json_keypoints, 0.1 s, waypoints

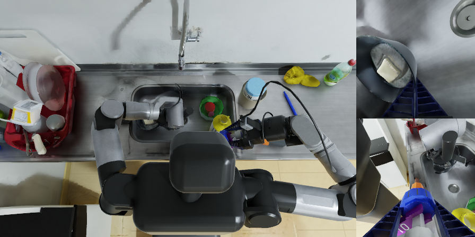R 220 -156 315, -1 87 -50, 98 -10 -19, 56. L 357 122 61, 16 26 -95, -48 -82 -31, 4. Camera -18 29 1218, 33 0 -94, -1 -100 0
{"right": {"points": [220.8, -260.6, 374.3, 182.9, -152.6, 321.9, 257.0, -160.3, 307.3]}, "left": {"points": [337.5, 90.3, 175.0, 350.9, 112.3, 57.2, 362.2, 131.8, 64.5]}}

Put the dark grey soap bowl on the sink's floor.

{"right": {"points": [220.8, -261.3, 374.3, 203.2, -155.1, 318.4, 237.8, -158.7, 311.9]}, "left": {"points": [335.6, 91.6, 166.6, 350.5, 115.1, 49.4, 359.9, 131.6, 55.7]}}
